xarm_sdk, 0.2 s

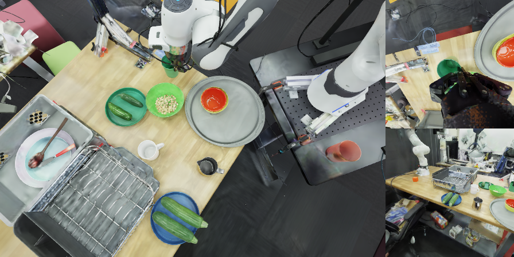R 528 -300 132, 5 -13 -99, -37 92 -14, 5. Camera 615 165 854, -9 -27 -96, -94 33 0
arm.set_servo_cartesian([528.0, -300.3, 131.6, -171.7, 0.0, -158.2])
arm.set_gripper_position(44)

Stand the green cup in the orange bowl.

arm.set_servo_cartesian([529.7, -300.6, 132.8, -171.9, 0.1, -158.1])
arm.set_gripper_position(1)
